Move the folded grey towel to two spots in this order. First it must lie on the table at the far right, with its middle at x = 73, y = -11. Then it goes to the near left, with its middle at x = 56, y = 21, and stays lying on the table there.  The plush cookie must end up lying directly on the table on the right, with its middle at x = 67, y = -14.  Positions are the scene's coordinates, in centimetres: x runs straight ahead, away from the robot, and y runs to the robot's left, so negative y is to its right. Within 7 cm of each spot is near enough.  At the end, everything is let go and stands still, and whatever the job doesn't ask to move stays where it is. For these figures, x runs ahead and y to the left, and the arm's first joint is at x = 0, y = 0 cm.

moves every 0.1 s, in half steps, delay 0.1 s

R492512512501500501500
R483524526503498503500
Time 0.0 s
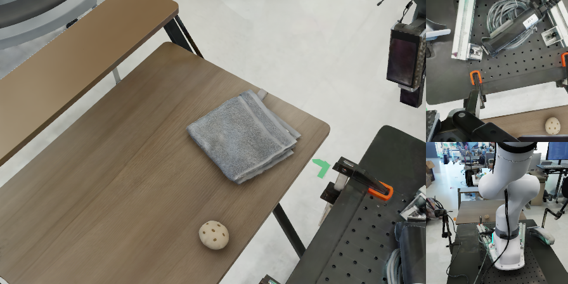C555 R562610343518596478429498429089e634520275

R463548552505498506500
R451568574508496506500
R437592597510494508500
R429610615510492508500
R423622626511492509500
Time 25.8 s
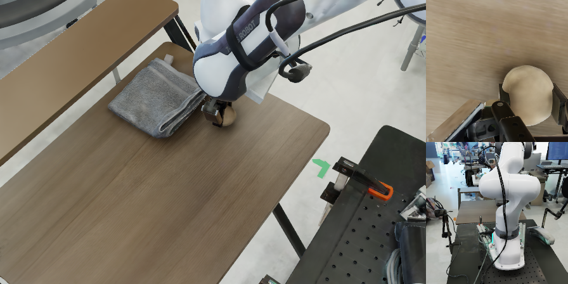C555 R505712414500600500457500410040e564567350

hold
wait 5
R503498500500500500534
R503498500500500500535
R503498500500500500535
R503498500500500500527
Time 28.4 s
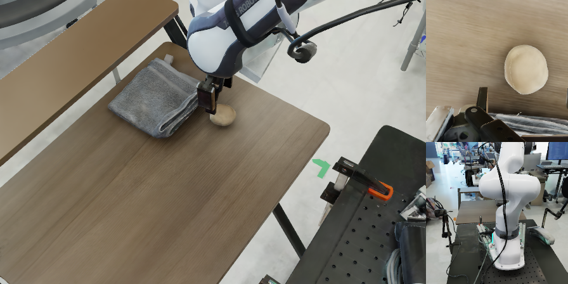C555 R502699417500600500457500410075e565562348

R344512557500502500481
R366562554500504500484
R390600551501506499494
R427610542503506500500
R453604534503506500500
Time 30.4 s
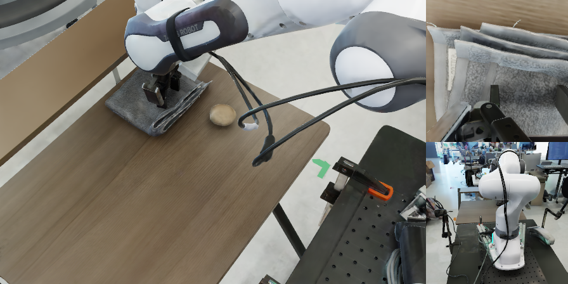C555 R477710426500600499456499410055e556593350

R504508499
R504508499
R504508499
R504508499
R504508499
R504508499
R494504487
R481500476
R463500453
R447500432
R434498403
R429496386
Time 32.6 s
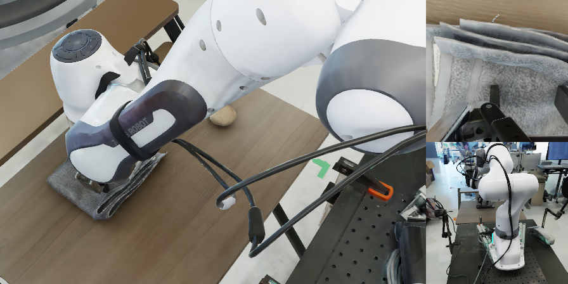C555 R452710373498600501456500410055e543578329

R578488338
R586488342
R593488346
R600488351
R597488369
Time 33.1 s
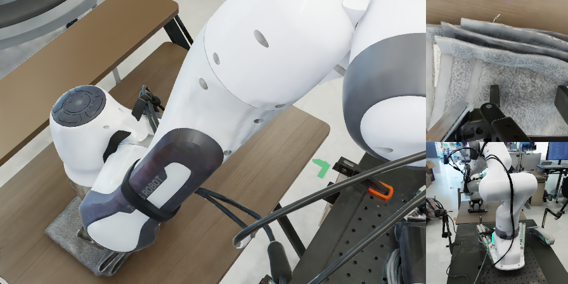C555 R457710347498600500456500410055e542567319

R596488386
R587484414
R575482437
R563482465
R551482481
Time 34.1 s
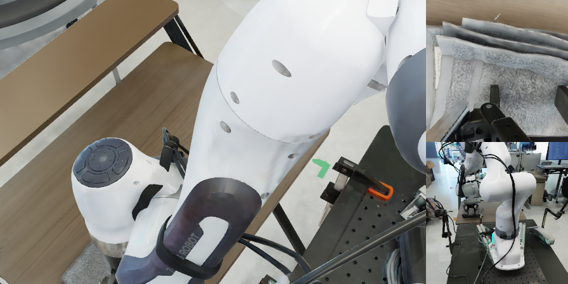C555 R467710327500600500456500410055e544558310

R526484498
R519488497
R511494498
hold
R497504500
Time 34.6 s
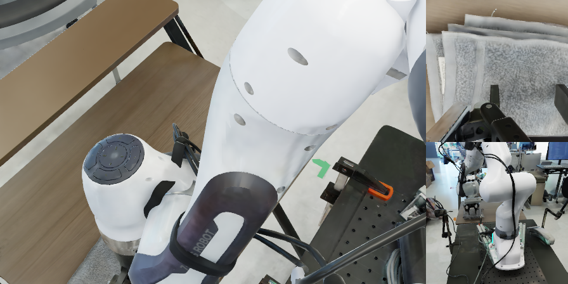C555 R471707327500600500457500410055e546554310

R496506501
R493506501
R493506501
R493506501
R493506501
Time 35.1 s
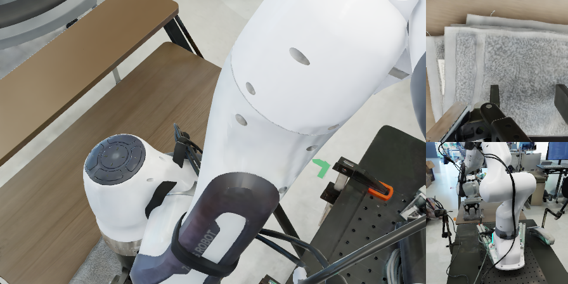C555 R472707327500600500457500410055e546554310

R494506503
R494506503
R494506503
R496506501
R497504500
hold
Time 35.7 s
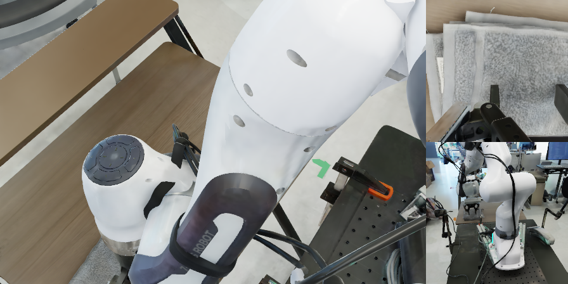C555 R471708327500600500457500410055e546554310

hold
hold
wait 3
R501474499
R501450499
R504406502500500500534
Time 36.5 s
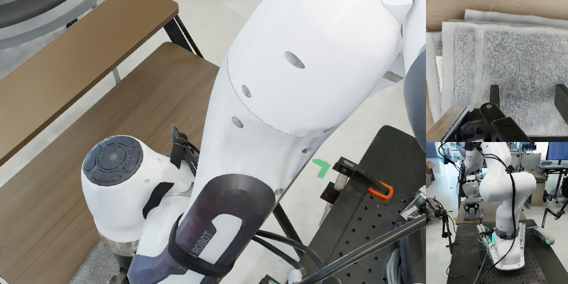C555 R470708327500600500457500410055e546554310

R511370503499500499534
R532344520499500496530
R552332537499500496521
R575342562499498496512
R592358581
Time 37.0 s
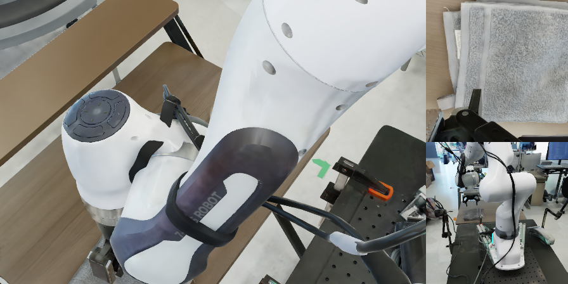C555 R468687331498600502456501410087e554543309

R603372593496496496500
R606382593496496496500
R596396580494496497500
R585406564494494497500
R567426539493494498500
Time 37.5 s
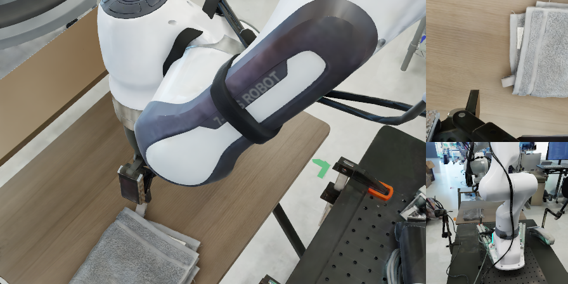C555 R481666351499600503455503411089e570530311

R554444521493494498500
R540466502493496498500
R530482492493496498500
R523492484493496498500
R521494484493496498500
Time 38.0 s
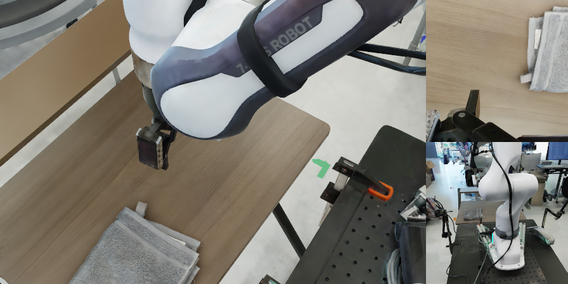C555 R486658358499600503455503411089e577526311

R519494485493496498500
R518492487493496498500
R516492488494496500500
R512492492
R507494496
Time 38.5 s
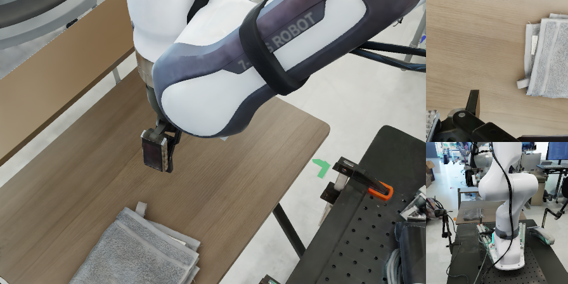C555 R488658356500600501456501410089e577526310

R503496497
hold
R496502498
R496504498
R497504500
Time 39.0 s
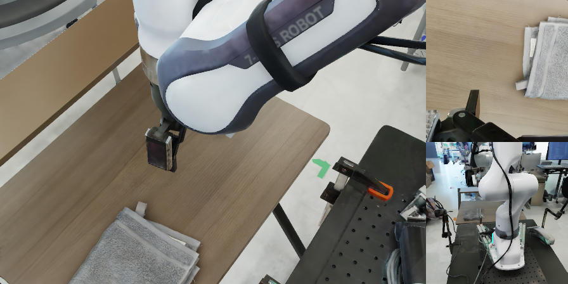C555 R489657356500600500457500410089e579525310

R497504503
R497502503
R497502503
R496502501
R496502501
R496502501
R496502501
R497502503
R497502503
R497502503
R497502503
R496502501
R496500501
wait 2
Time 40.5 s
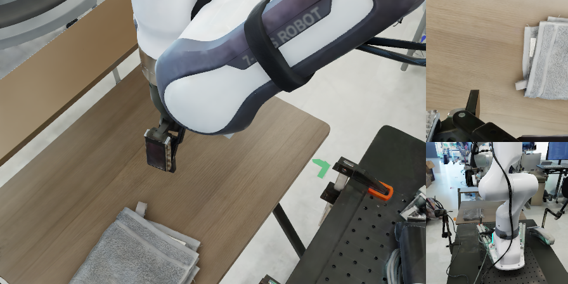C555 R489657356500600500457500410089e578525310

done
